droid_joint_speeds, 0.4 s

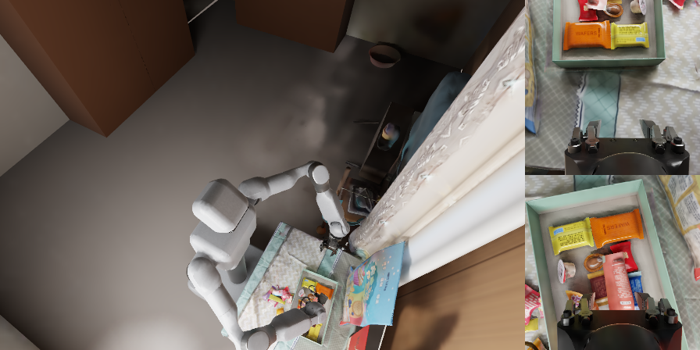R joints 6 68 -69 68 31 -40 -40, 516 -7 103, 3 24 -97, 99 -12 1, 58. L joints -33 -42 108 -81 -43 12 39, 461 301 130, 0 -20 -98, -100 -8 2, 56. Camera 367 -347 1858, -25 47 -84, 88 47 0

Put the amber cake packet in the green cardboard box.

[0.56, -0.30, -0.94, 0.87, 2.14, -0.01, 1.69, 0.24, 0.00, 0.00, 0.00, 0.00, 0.00, 0.00, 0.00, 0.36]
